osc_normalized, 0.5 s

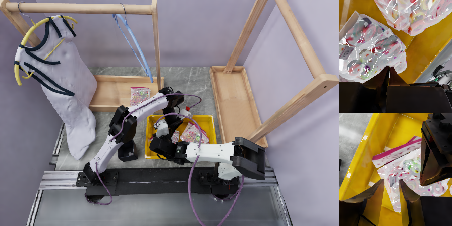R 174 -5 78, 71 35 -61, 40 -91 -5, 25. L 208 -59 62, -50 -28 -82, -70 -43 57, 3. Camera -123 -39 936, 47 -2 -88, -1 -100 1

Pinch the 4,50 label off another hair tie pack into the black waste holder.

[-0.005, -0.006, -0.051, -0.045, 0.014, 0.001, 0.40, -0.001, 0.000, -0.064, 0.021, 0.014, -0.008, 0.97]
